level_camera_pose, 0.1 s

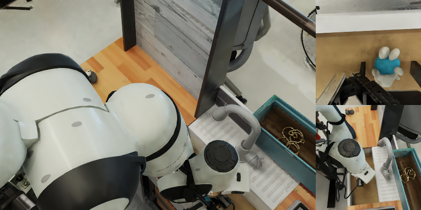R 141 987 256, 4 100 3, -63 0 78, 71. Camera 1033, 0 87 49, 100 0 0
R535747314504600503437500578071

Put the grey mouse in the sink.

R535740314504600503437500578072
